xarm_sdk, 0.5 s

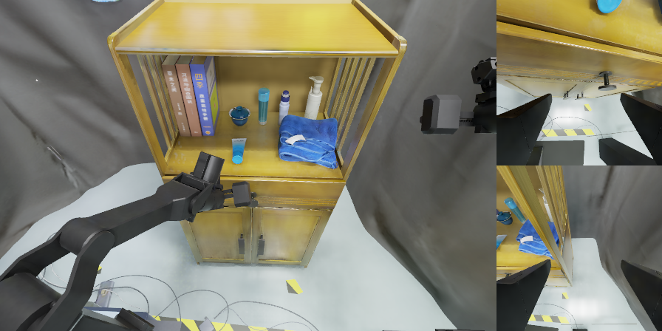R 348 -299 448, 77 1 -64, 1 -100 0, 86. L 358 156 156, 58 -23 -78, 0 -96 29, 84. Camera -45 71 719, 69 3 -72, 4 -100 0
right.set_servo_cartesian([347.6, -299.2, 448.4, -179.6, -50.0, 0.3])
right.set_gripper_position(850)
left.set_servo_cartesian([357.7, 155.6, 156.5, 159.6, -33.8, 11.9])
left.set_gripper_position(835)

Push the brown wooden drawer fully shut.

finish()
